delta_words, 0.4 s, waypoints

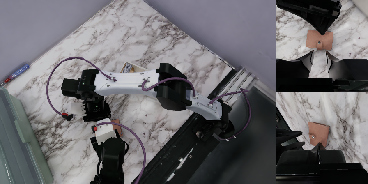R -131 705 99, -10 83 -54, -33 49 81, 0. L -108 686 27, -25 70 67, 94 0 35, 37. Camera 752, 0 95 31, 100 0 0

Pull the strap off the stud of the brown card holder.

R right 8 down 3 near 3 tipnear 1 tipright 2 open 1 L right 0 tipleft 1 close 1
